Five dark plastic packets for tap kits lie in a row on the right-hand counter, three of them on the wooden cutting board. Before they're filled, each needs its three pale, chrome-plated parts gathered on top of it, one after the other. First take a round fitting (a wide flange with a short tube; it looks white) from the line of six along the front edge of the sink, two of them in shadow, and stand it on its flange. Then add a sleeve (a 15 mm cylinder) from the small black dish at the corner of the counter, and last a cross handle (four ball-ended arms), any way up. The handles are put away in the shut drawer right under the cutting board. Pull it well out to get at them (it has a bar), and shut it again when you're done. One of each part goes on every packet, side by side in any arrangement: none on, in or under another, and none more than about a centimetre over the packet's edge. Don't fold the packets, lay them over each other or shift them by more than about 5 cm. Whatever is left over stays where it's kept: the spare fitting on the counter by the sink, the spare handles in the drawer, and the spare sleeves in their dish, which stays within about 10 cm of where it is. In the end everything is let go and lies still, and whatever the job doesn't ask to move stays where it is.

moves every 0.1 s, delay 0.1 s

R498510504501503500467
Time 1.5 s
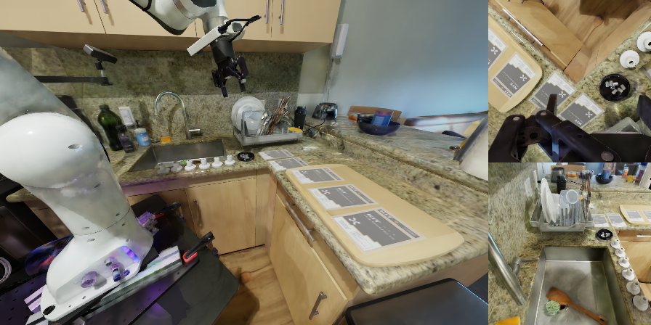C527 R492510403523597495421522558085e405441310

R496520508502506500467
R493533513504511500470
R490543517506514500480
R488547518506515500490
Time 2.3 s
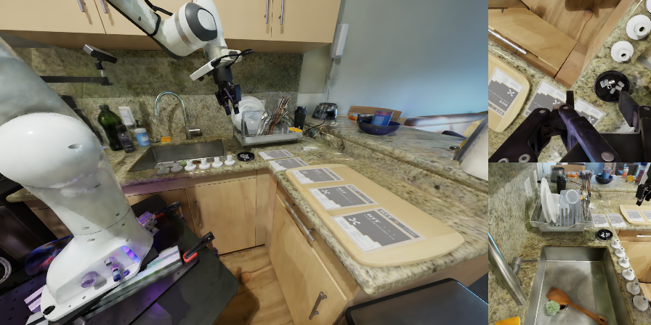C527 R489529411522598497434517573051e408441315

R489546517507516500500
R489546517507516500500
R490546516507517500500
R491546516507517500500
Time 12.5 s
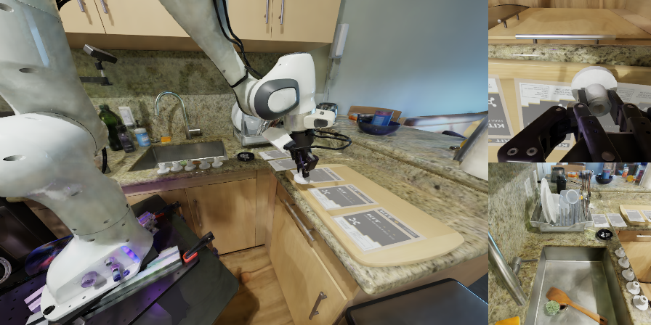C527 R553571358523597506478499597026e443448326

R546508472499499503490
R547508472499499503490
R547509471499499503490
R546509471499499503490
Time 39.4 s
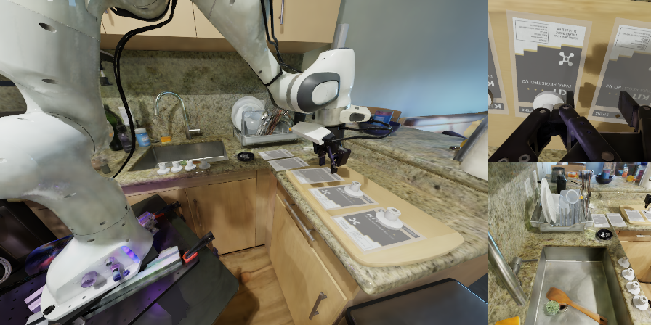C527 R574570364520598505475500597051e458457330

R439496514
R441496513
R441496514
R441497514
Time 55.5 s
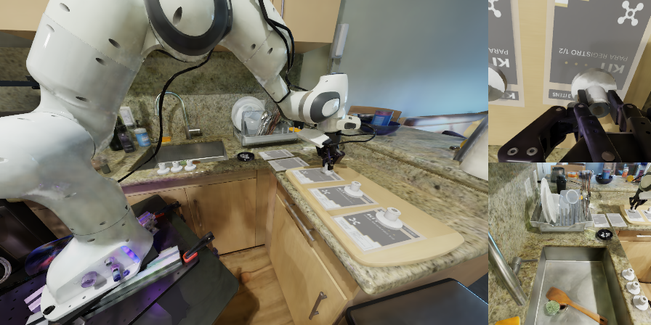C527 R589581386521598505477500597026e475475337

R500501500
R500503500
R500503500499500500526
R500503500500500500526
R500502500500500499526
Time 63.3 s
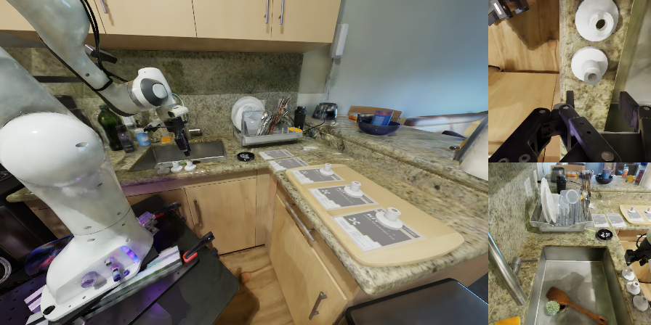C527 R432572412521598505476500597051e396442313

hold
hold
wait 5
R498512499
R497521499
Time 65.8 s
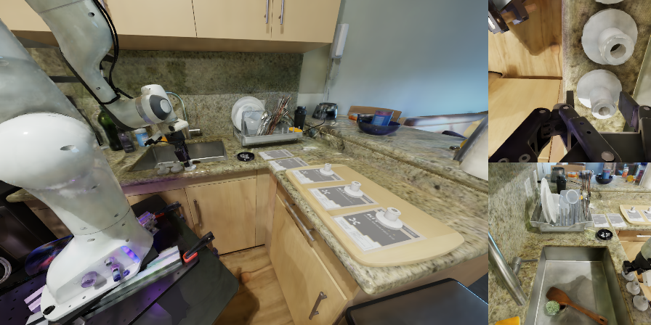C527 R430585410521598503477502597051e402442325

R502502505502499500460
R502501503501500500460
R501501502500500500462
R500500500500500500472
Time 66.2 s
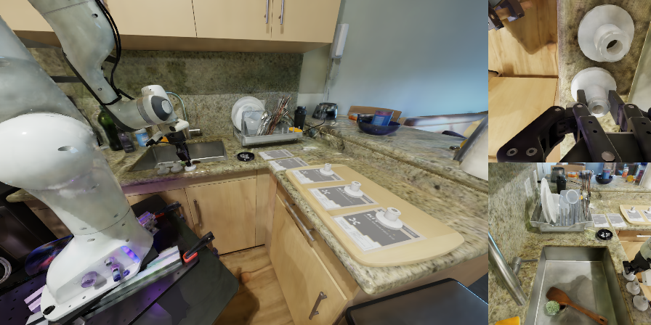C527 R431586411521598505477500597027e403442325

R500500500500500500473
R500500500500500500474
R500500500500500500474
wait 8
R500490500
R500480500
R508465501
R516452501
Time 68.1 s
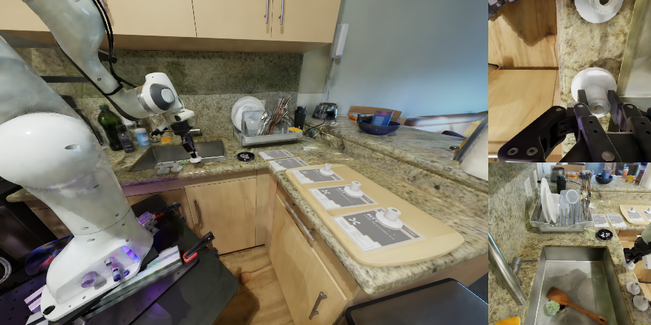C527 R438575413522597506478499598026e399442319

R547494500498498501490
R548496502498498501490
R548498505498498501490
R548499507498497502490
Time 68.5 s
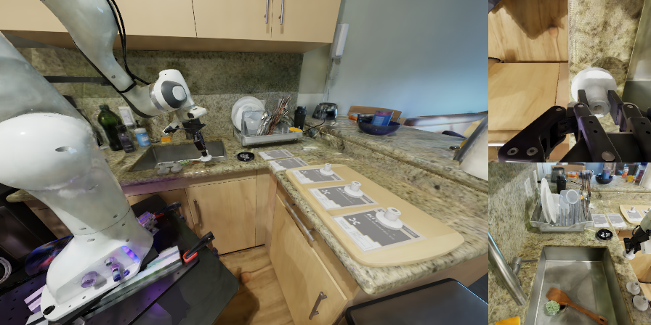C527 R452573412523597506479499598026e402442320

R548499508499497502490
R548500508499497502490
R549500509500497501490
R548500509500497501490
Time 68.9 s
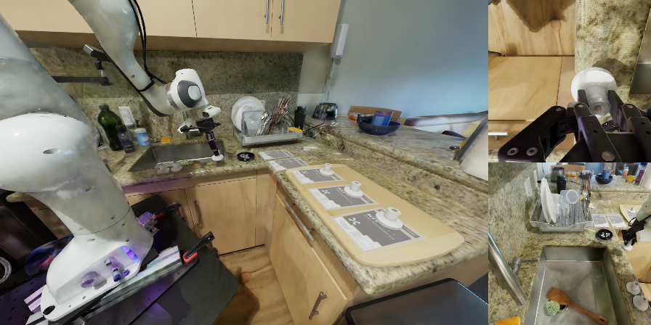C527 R468573413522597504479500598026e410442326

R549499509500497501490
R550499509499497501490
R549499509499497501490
R550499508499497501490
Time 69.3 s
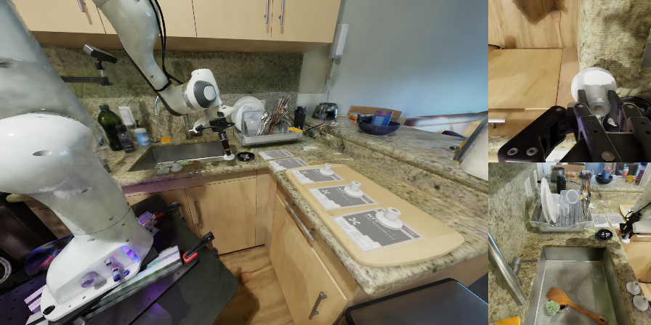C527 R480573414522597505479500598026e418442329

R550500508499497501490
R550499507499497501490
R550499507499497501490
R551499507498497501490
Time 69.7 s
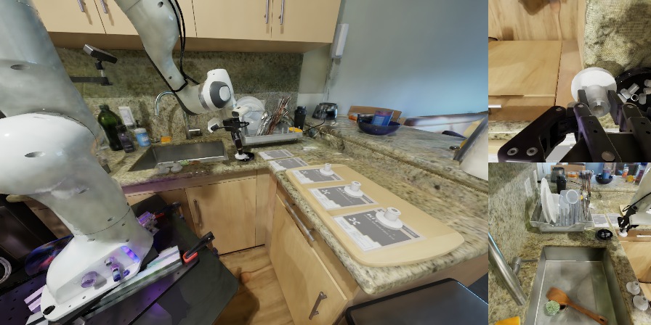C527 R497573416522597506479499598026e427444333

R550499506498497501490
R550499506497497501490
R550499506497497501490
R549498505497497501490
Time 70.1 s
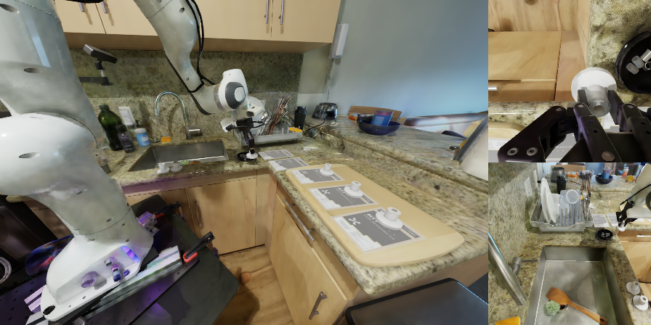C527 R511574418522597506479498598026e436447336

R550498506497497501490
R551498505497497501490
R550498506497497501490
R550498506498497501490
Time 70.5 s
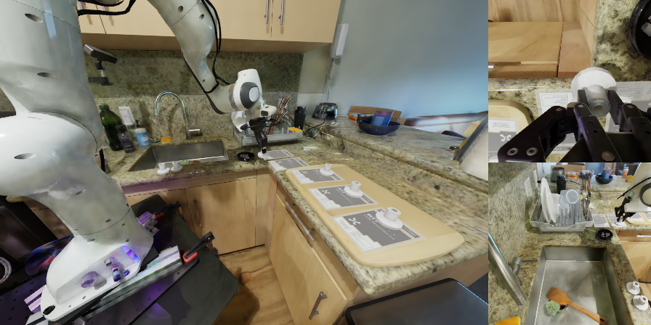C527 R525574419522597506479498598026e444451339

R550498506498497501490
R549498506498497501490
R550498506497497501490
R550497507497497501490
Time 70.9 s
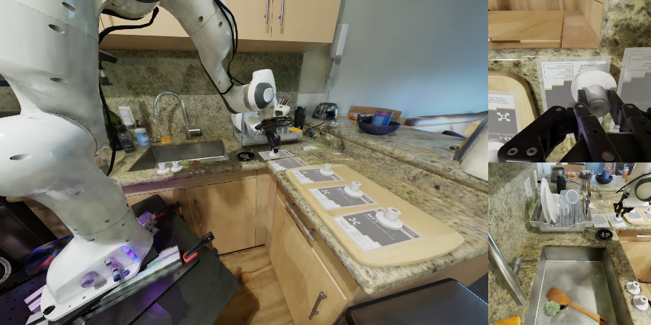C527 R540574419522597506479498598026e452456341

R549497508498497501490
R549497508498497502490
R549498508498497502490
R548498508498497502490
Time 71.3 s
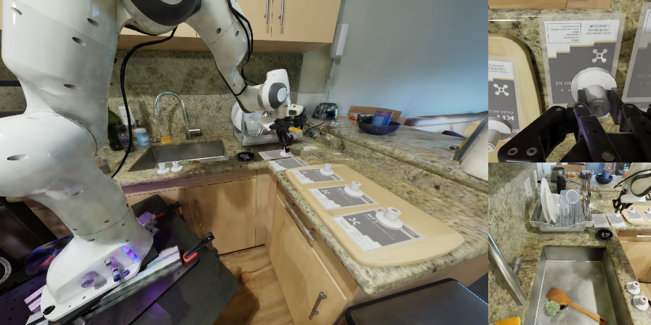C527 R555574420523597506479499598026e460463343

R534498508498497502490
R525506509499497502490
R517511508499497502490
R513513507499497502490
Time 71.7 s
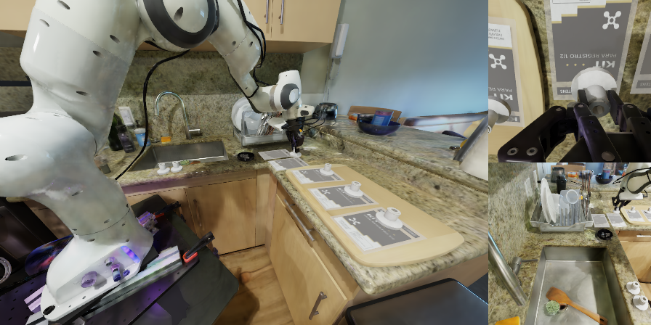C527 R566575421523597505479500598026e466470345

R510510505498497502490
R506508505498497502490
R502506504498497502490
R499505504498497501490
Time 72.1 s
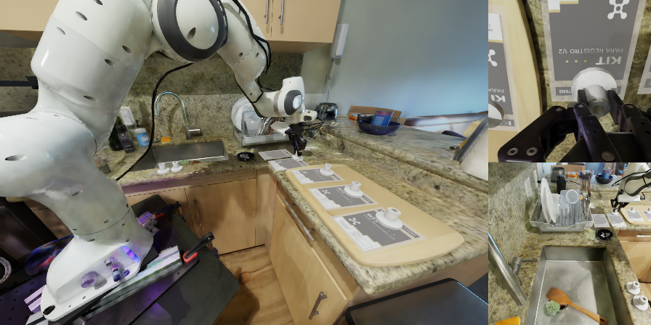C527 R569581422522597506479499598026e470475347

R497505503498497501490
R497501503498497501490
R498501504498497500490
R499501504499497500490
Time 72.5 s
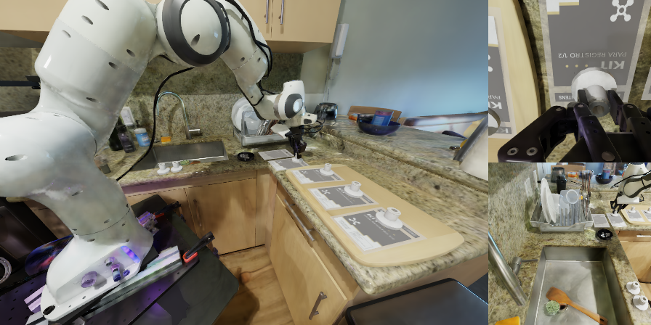C527 R569584422521598505479499598026e471476347

R499503504499497500490
R499501504499497500490
R499498505499497499490
R499496505499497499490
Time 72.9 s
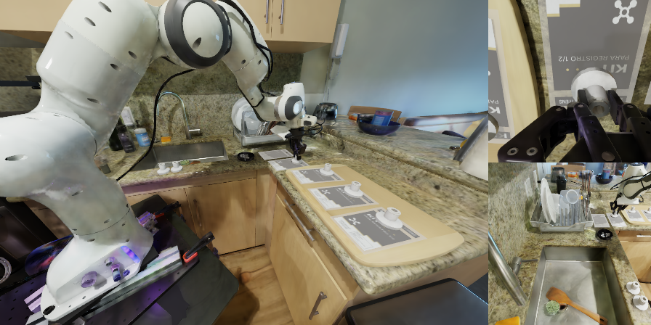C527 R569586421520598505480499598026e471477348

R499496505499497499490
R499496505499497499490
R499496504499497499490
R499496504499497500490
R499496503
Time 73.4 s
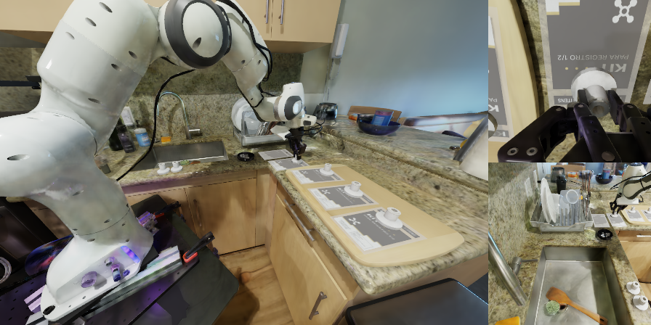C527 R569585422521598505478500598026e471477348

R499497502
R499498500
R498499498
R498500498
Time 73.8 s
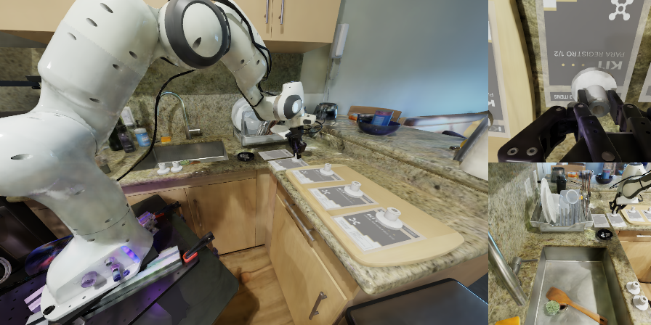C527 R570585423522597505476500597026e471477349

R497500498
R498500498
R498500499
hold
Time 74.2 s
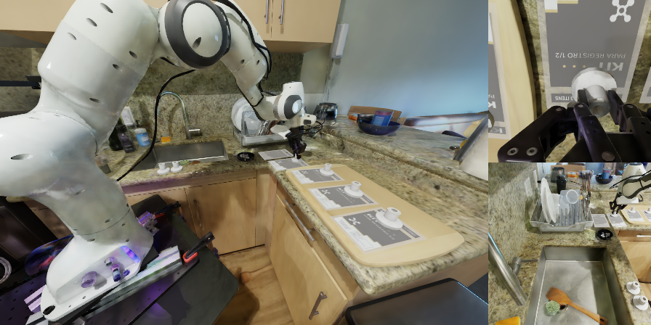C527 R569585423521598505477500597026e471477349

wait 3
R499500500
R499502500
R499502500500500500526
R499502500500500500526
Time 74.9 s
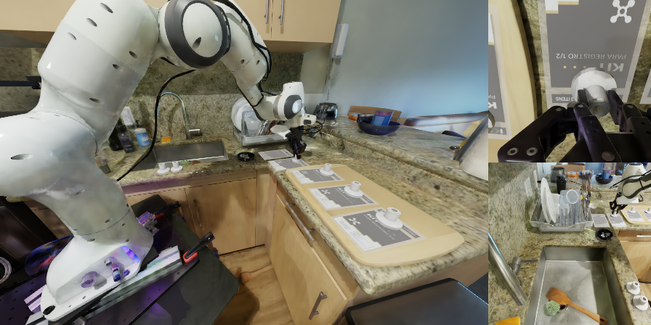C527 R569585423521598505477500597026e471477349

R499502500500500500526
R499502500500500500518
R499502500500500500508
hold
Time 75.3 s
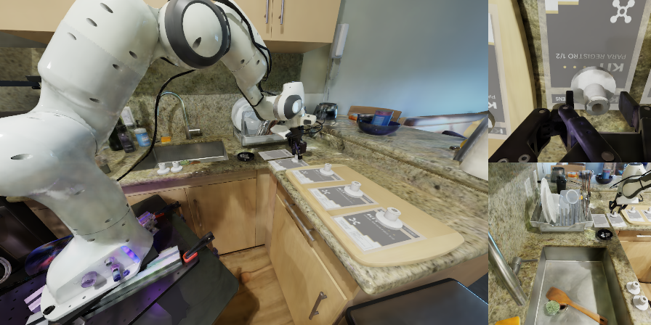C527 R569585423521598505477500597052e471477349

hold
hold
hold
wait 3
R501490500
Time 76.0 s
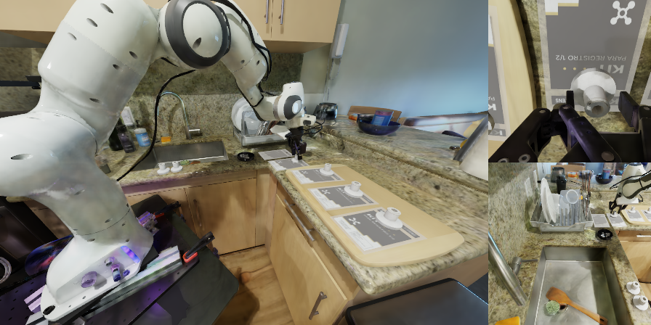C527 R569585422520598504477500597051e471477349

R501480500
R496464500
R492449499
R476454496
R462466493
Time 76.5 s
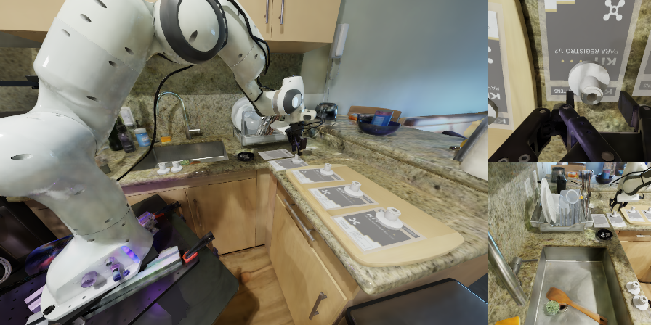C527 R569580423521598505477500597051e469475348

R451482490
R444492487
R443495488
R444495488
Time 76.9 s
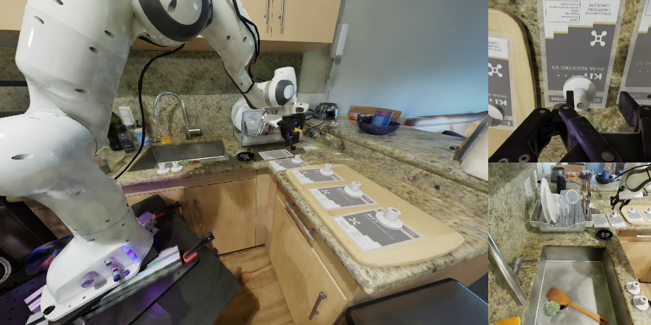C527 R557573423520598504475501597051e462466346

R445494488501502498500
R445493488502502498500
R447493488502502498500
R447493488501502498500
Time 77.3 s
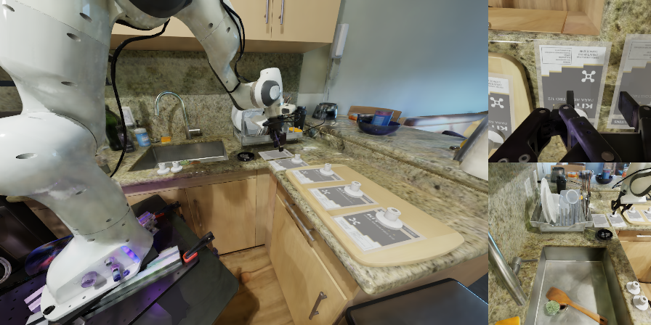C527 R544573422519598504475501597051e455459344

R447492489501503498500
R448492490502503498500
R448492490502502498500
R448492490502502498500
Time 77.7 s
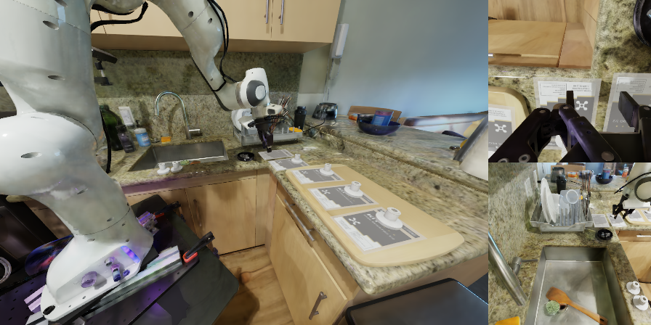C527 R527573420519598503475501597051e446453341

R449492490502502498500
R449492491502502498500
R449492492502502498500
R450492493502502498500
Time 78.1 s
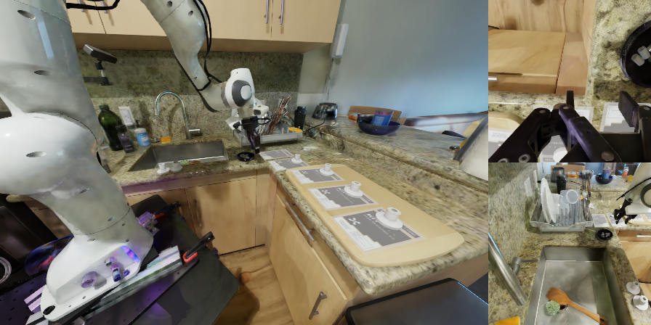C527 R512573418519598503475502597051e437448338

R450492493503502498500
R450492493503502498500
R451492493503502498500
R450492493503502498500
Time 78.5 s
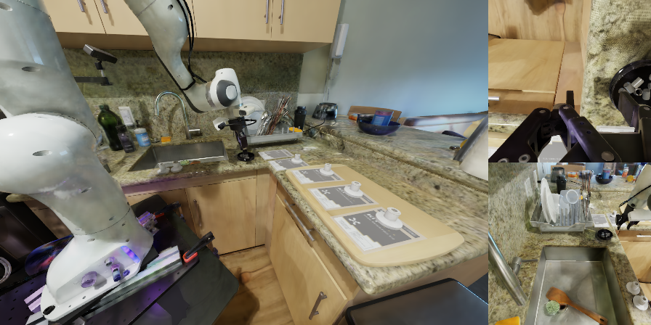C527 R500573417519598503475502597051e430445335

R450491494503502498500
R451491494503502498500
R451491495503502498500
R451492495503502497500
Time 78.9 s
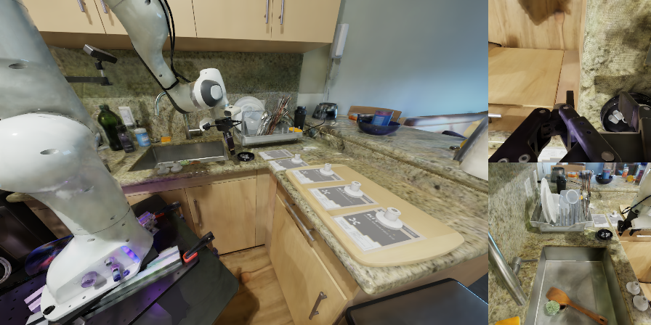C527 R483573415519598503475502597051e421443331

R452492495503502497500
R451492495503502498500
R451492495503502498500
R453492495503502498500
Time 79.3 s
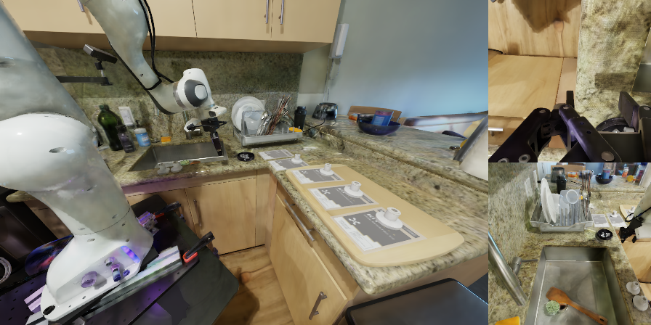C527 R470573413519598502475503597051e414442327

R453492495503502498500
R452492495503502498500
R453492495503502498500
R452492494502502498500
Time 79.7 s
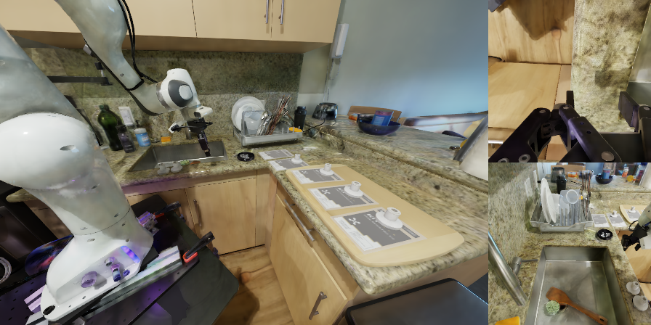C527 R456573412519598503475502597051e406441322

R452492494502502498500
R453492494501502498500
R452493494501502499500
R452493494502503499500
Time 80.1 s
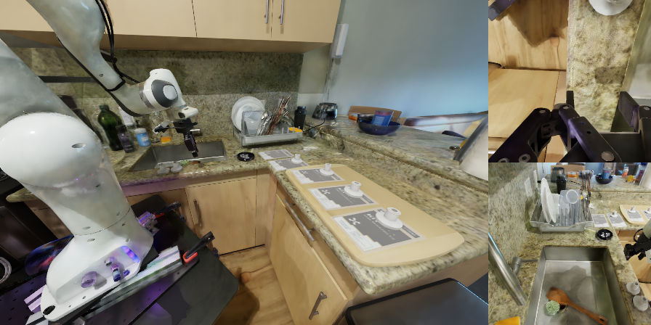C527 R441573411520598504475501597051e400442317

R455493495502502499500
R467493496502502498500
R472493497
R477493498
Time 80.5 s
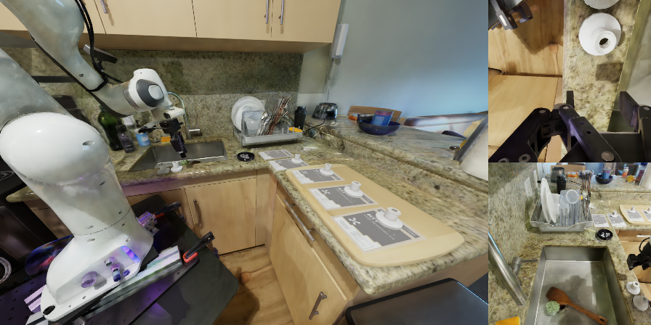C527 R427573409520598504475501597051e396443311

R478494498
R479494499
R483494499
R485494500
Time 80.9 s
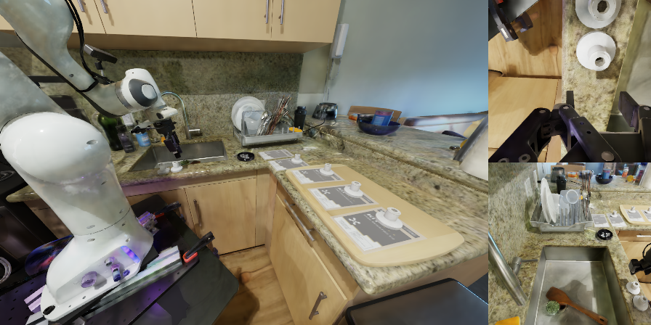C527 R422573409521598504475501597051e394443309

R487495500
R487495500
R486495500
R486495500
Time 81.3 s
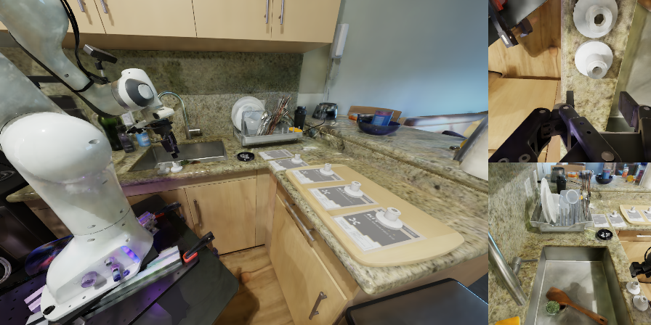C527 R419573408521598504475501597051e393443308

R489494500
R492494501
R494494501
R495495501
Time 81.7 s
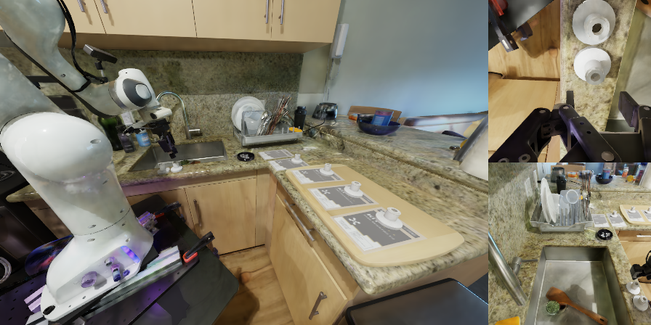C527 R417573408521598504475501597051e393443307

R495495501
R495495501
R496495501
R497496501
R499497501
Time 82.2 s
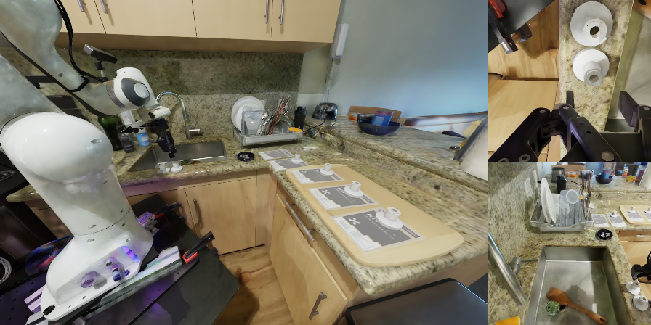C527 R416572408521598505476500597051e392444307

hold
hold
hold
hold
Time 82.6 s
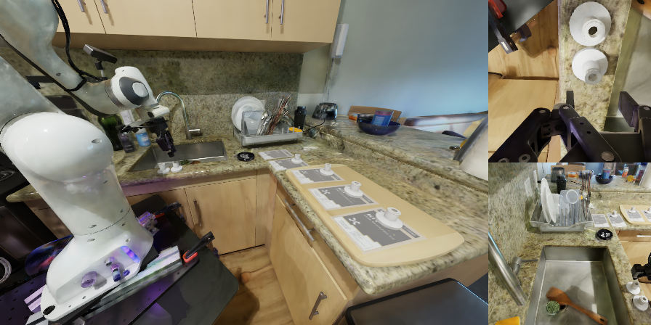C527 R415571408522597505477500597051e392444306

R499512500
R498521500
R498522500
R500526502
R503525504
R504525505
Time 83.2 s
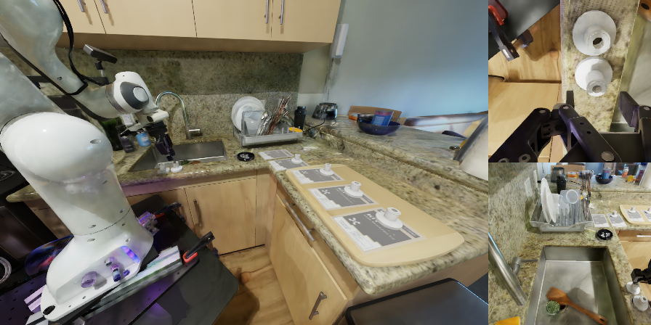C527 R414576407521598504477501597051e393443309

R503523506
R503519506
R502517506
R502516506
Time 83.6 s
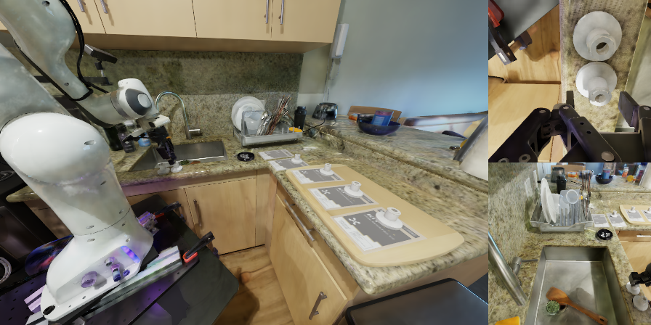C527 R414581407522598504478501597051e394443314

R502515505
R502515505
R502513505
R502510505
